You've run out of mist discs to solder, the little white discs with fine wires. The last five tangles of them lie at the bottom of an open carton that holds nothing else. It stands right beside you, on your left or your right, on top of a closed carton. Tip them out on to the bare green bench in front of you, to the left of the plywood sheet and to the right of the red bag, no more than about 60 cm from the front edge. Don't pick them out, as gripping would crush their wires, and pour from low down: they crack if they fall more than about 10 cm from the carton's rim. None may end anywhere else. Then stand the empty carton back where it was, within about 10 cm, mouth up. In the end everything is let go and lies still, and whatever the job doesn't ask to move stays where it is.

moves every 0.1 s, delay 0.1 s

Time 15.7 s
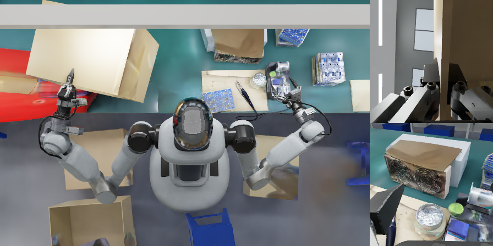C582 R622844349462526589592500539099e591866229 L399766339524485596511599513005e411845216

L527507528501505501496e488508516
L527506527501505501496e487507517
L527506527501505500496
L526508527501505500496
L527509527500505501496
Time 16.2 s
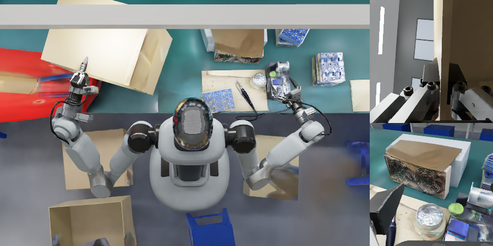C582 R622844349462526589592500539099e591866229 L412770353532483593512598513005e405847222

L526508527500504501496
L526509527500504501496
L526509527501504500496
L525510527501503500496
L525512526500503501496
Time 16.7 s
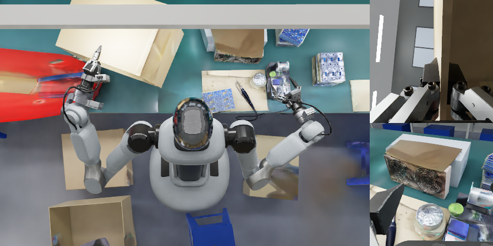C582 R622844349462526589592500539099e591866229 L423775367536483592513598513005e398844228

L525512525500503501496
L525512526
L524513526
L525514524501502500496
L524516523
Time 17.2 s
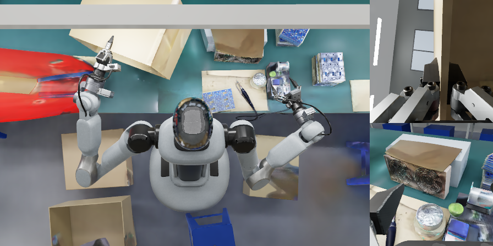C582 R622844349462526589592500539099e591866229 L433782381537482591513598514005e390839234

L524518523502501500496
L523518522
L522522517505498499496
L520526513508495499496
L520528510507495498496
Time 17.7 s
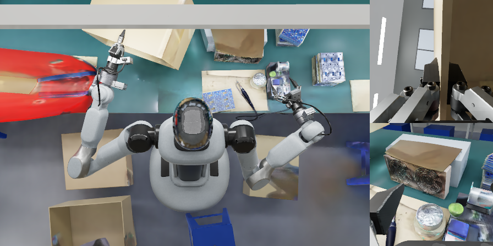C582 R622844349462526589592500539099e591866229 L441794391531474592515596523005e386836240

L521526497510495497496
L516525486514492497496
L513525478514491497496
L513523475514492497496
L512519474514492498496
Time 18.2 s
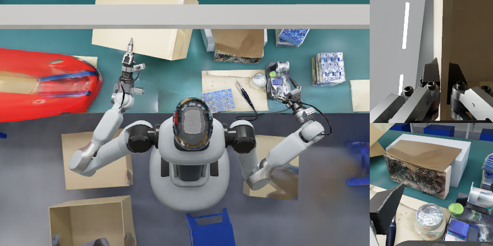C582 R622844349462526589592500539099e591866229 L445807384515454587515588545005e388841241

L513517474514493499496
L513513477511495499496
L512510481509496499496
L512507482509496500496
L513504483509497501496e527521493
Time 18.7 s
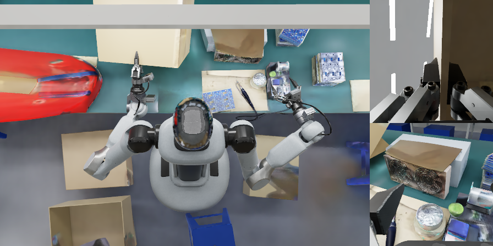C582 R622844349462526589592500539099e591866229 L449815373504438578511578562005e400854237

L510501490505499501496e522515493
L509500491504499500496
L510500490505498501496
L510500490505499501496
L509499492504500501496
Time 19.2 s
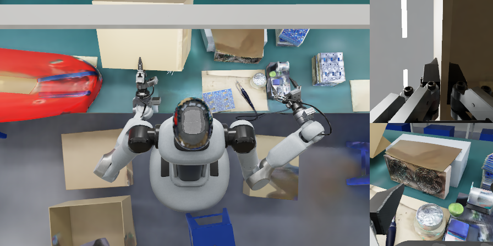C582 R622844349462526589592500539099e591866229 L452818368501433574508574567005e409860234

L509498493504500501496e518510495
L509498493504499500496e521511494
L507498493503499500496
L509498493503500501496
L508497494503500501496
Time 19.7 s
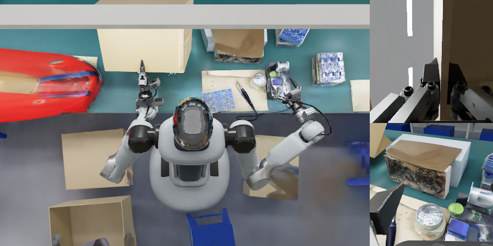C582 R622844349462526589592500539099e591866229 L454820366500430571507571570005e415863232

L506496497e509504497
L504495498e507503497
L504494498
L504495498
L504495498
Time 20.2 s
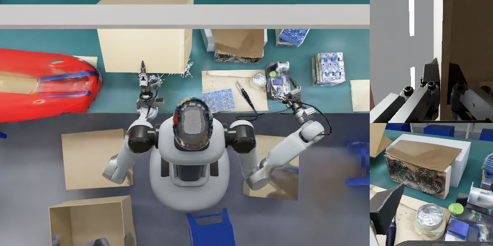C582 R622844349462526589592500539099e591866229 L455820365499429570507570571005e417864232

L503495498
L503496498
L502498499
hold
hold
